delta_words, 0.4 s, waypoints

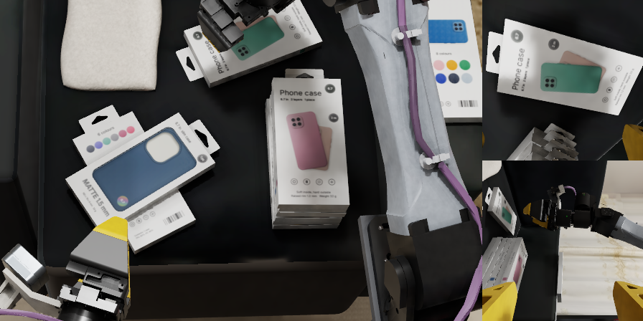R -32 1007 322, 29 1 96, -1 -100 2, 67. L 125 1118 666, -1 99 10, 76 -6 65, 92. Camera 1229, 9 92 38, 100 -10 0

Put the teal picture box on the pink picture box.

R down 1 tipaway 0 open 1 L left 14 down 13 near 3 tipnear 2 ccw 6 tipleft 1 open 1
